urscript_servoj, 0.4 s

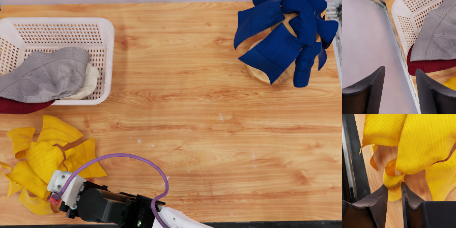R joints 73 118 74 18 -3 5, 155 240 102, 21 88 -43, 95 -28 -11, 20. L joints 21 88 97 -47 17 48, 400 439 324, 81 0 -59, -33 -82 -46, 46. Camera 149 1 823, 28 0 -96, -2 -100 0
servoj([1.2729, 2.0535, 1.2999, 0.3129, -0.0584, 0.0846]) # right
rq_move(197) # right
servoj([0.3717, 1.5339, 1.6906, -0.8238, 0.2923, 0.8369]) # left
rq_move(119) # left

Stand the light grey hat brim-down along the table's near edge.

servoj([1.2743, 2.0558, 1.3028, 0.3035, -0.0556, 0.0840]) # right
rq_move(120) # right
servoj([0.3718, 1.5339, 1.6906, -0.8150, 0.2961, 0.8369]) # left
rq_move(73) # left
